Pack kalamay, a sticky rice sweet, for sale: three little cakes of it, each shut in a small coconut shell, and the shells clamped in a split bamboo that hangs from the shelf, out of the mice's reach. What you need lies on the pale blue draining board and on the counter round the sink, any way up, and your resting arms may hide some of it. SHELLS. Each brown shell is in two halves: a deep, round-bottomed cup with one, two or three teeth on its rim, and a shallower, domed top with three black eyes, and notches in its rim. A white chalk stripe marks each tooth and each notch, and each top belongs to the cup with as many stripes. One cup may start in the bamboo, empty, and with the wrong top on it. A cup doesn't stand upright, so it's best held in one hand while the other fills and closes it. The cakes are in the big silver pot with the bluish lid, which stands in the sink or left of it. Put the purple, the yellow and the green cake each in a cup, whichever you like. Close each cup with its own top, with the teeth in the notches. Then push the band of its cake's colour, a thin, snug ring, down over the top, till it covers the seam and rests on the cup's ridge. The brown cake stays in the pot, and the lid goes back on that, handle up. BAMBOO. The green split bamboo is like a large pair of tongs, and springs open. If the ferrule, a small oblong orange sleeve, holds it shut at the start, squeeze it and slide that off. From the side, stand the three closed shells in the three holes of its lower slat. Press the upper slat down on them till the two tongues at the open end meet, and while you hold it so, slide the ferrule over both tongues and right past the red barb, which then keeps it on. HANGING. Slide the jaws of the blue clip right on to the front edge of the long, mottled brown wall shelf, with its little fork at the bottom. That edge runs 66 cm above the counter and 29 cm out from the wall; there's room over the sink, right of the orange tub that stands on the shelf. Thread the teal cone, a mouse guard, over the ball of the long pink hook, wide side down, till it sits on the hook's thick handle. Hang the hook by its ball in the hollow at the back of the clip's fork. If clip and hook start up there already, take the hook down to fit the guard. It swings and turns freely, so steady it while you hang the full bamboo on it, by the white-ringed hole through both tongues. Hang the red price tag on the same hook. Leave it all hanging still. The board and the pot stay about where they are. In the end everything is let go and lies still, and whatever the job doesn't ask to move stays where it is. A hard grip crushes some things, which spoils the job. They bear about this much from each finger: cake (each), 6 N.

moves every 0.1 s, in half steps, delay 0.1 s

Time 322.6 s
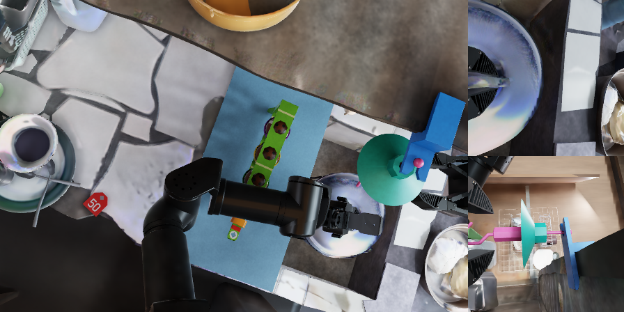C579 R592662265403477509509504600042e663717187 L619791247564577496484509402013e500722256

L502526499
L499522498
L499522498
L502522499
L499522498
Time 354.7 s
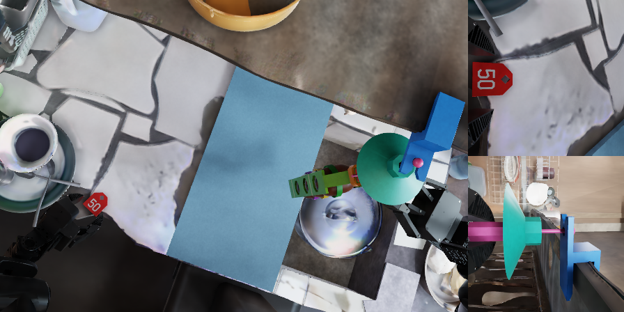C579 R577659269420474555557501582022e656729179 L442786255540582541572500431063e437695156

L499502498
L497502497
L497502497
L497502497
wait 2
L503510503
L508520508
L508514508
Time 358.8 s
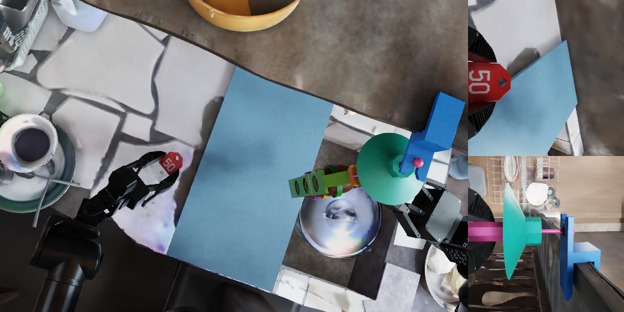C579 R577659269420474555557501582022e656729179 L506760287577536552559492419047e440717173

L708294534537526446490e525566587
L687284505534528447490e526556591
L663286478530528450490e528544592
L635298459526528455490e526534590
L608320443523528460490e526524583
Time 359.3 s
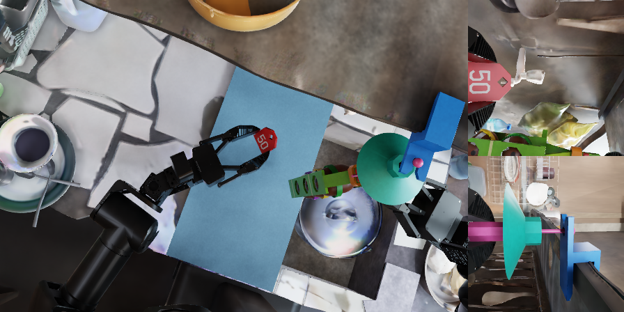C579 R577659269420474555557501582022e656729179 L550708287592484535535493406047e446730193

L582346439519526468490e522516574
L561376441515522475490e519508563
L541410453511516482490e513504547
L522448471506510491490e508502527
L509480488503504497490e503500511
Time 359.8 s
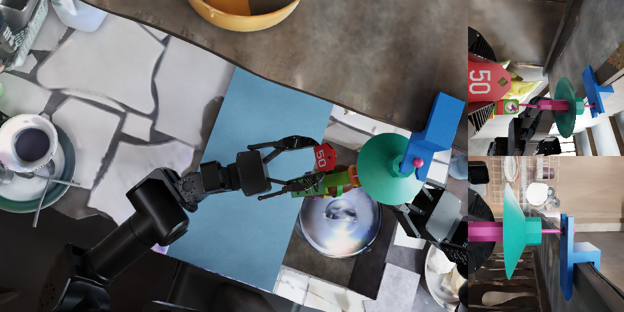C579 R577659269420474555557501582022e656729179 L564680275591462517518499402047e450733207

L503496497
hold
hold
hold
L503498495
L505494487
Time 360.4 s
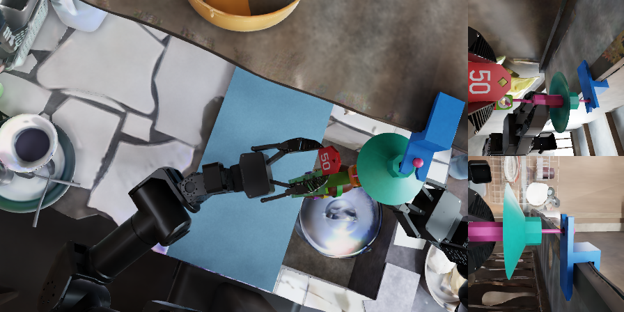C579 R577659269420474555557501582022e656729179 L565679274591462517518499402047e450733208

L506494483
L505498487
L505498489
L505498489
L505498489
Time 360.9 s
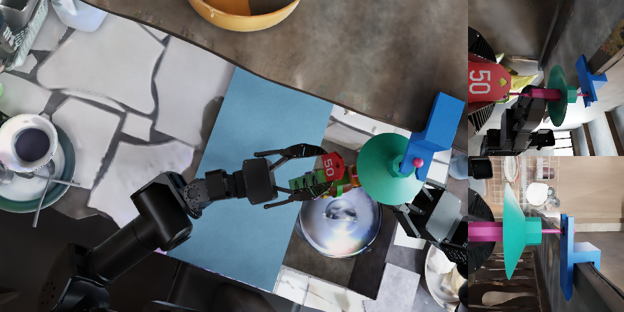C579 R577659269420474555557501582022e656729179 L566678271591462517518499402047e450733207

L505498489
L505498489
L502500492
L502500494
L503498495
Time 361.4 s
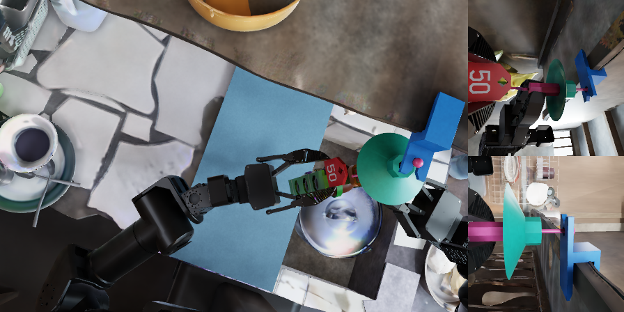C579 R577659269420474555557501582022e656729179 L566677269591462517518499402047e450733207

L504498493
L504498493
L502498492
L502500492
L503500495
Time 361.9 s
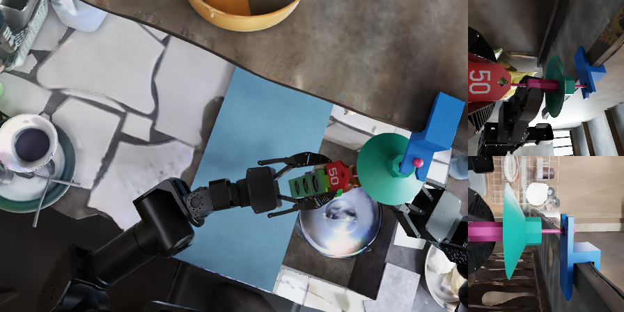C579 R577659269420474555557501582022e656729179 L567677267591462517517499402047e449733206

L503498495
L503498495
L503500495
L505500497
L507498498
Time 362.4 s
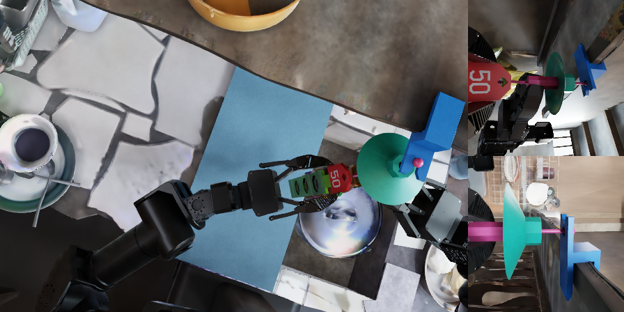C579 R577659269420474555557501582022e656729179 L568677266591462517518499402047e450733206

L507498498
hold
hold
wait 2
L504500501
L505502503
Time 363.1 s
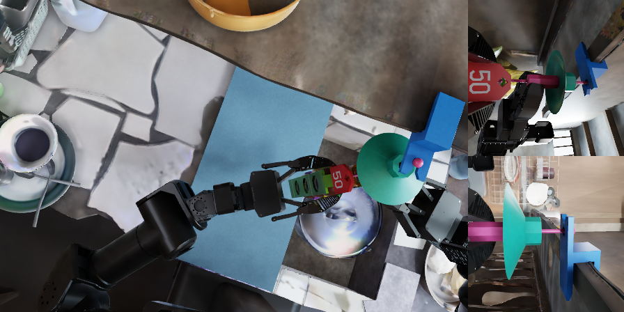C579 R577659269420474555557501582022e656729179 L569676266591462517518499402047e450734207

L509502504
L509504504
L508502502
L507502504
L507504504
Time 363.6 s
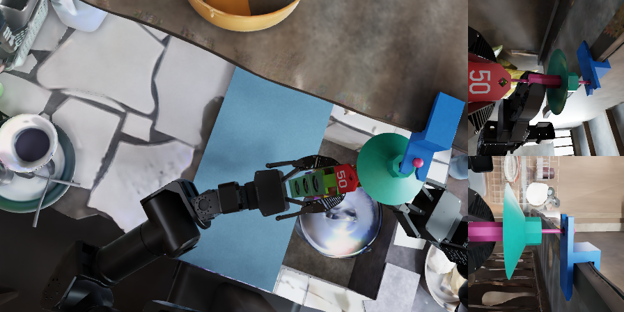C579 R577659269420474555557501582022e656729179 L571677266591462516517499402047e452734208

L505504503
L503504503
L503504503
L505504503
L506504502
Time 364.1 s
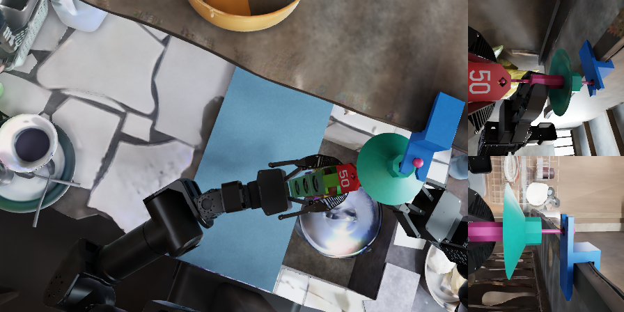C579 R577659269420474555557501582022e656729179 L572677267591462516517499402047e453735209

L506502502
L505502503
L505502503
L507504504
L505504503
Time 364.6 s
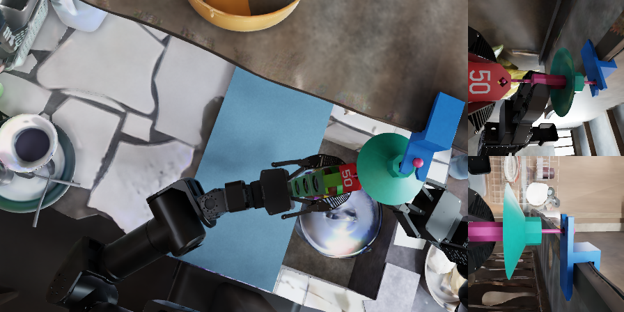C579 R577659269420474555557501582022e656729179 L574678267591462516517499402047e454736210

L503504503
L501506502
L499506502
hold
hold
